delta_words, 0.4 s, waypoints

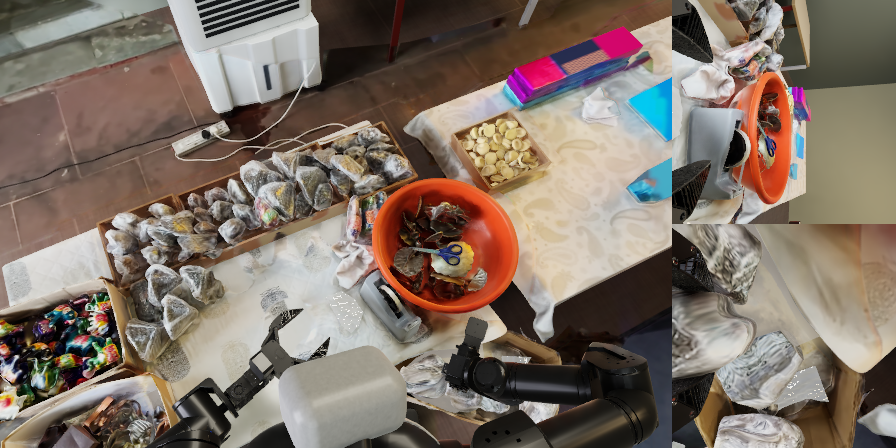R 364 1387 183, 29 96 2, 88 -26 -39, 71. L -37 1211 299, 70 14 70, 70 6 -71, 92. Camera 1389, 1 91 42, 100 -1 0

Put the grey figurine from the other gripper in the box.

R right 1 down 9 near 1 tipaway 0 close 41 L right 0 open 1
